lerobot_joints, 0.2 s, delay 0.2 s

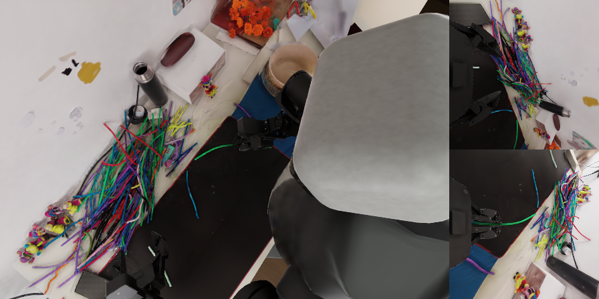R joints 9 -41 39 -139 -47 60 -32, 245 -48 37, 44 36 -82, 63 -78 0, 5. L joints 39 10 38 -141 -2 43 -54, 309 371 145, 71 -28 -65, -41 -91 -4, 92. Camera 175 117 863, 11 -15 -98, -82 -57 0
{"right_j1.pos": 9.0, "right_j2.pos": -40.5, "right_j3.pos": 38.9, "right_j4.pos": -139.1, "right_j5.pos": -47.0, "right_j6.pos": 60.4, "right_j7.pos": -32.0, "right_grip.pos": 5, "left_j1.pos": 38.6, "left_j2.pos": 10.5, "left_j3.pos": 37.6, "left_j4.pos": -140.7, "left_j5.pos": -2.1, "left_j6.pos": 43.5, "left_j7.pos": -54.1, "left_grip.pos": 100}

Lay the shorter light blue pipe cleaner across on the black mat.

{"right_j1.pos": 9.0, "right_j2.pos": -40.5, "right_j3.pos": 38.9, "right_j4.pos": -139.1, "right_j5.pos": -47.0, "right_j6.pos": 60.4, "right_j7.pos": -32.0, "right_grip.pos": 0, "left_j1.pos": 44.8, "left_j2.pos": 13.3, "left_j3.pos": 13.4, "left_j4.pos": -140.7, "left_j5.pos": -5.3, "left_j6.pos": 43.1, "left_j7.pos": -34.3, "left_grip.pos": 100}
